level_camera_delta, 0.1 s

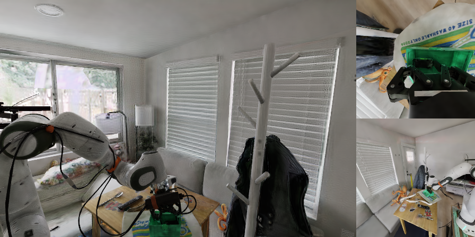R -21 586 772, 26 96 -1, -96 26 -4, 66. Camera 622, 0 13 99, 100 -3 0

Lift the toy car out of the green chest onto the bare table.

R499503496500501500501
